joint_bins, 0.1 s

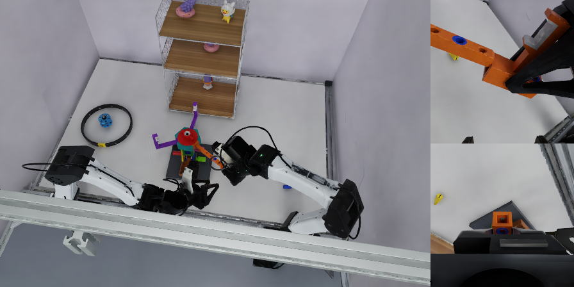R joints 60 69 59 -52 4 4, 155 -153 176, 29 37 -88, -82 57 -3, 22. L joints -93 108 64 21 -47 -52, 99 -100 169, 70 -66 -27, -48 -71 51, 43. Camera -390 -180 1202, 53 7 -84, 15 -99 1

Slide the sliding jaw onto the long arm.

128 127 128 128 128 128 0 128 128 128 128 128 128 114
